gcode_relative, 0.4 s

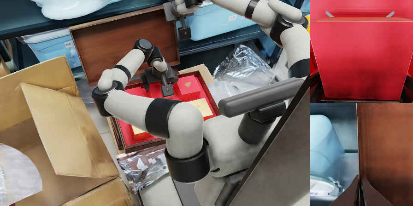R 619 -76 217, 55 -7 -83, 6 100 -4, 3. L 446 51 32, -1 6 -100, 4 100 6, 89. Camera -263 322 1082, 51 -19 -84, -34 -94 0

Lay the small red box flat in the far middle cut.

T1 G91 G1 X0.0 Y0.0 Z0.0 A0.0 B0.0 C0.0 S0.0
T2 G91 G1 X0.0 Y-1.9 Z17.7 A0.0 B0.1 C0.0 S90.0
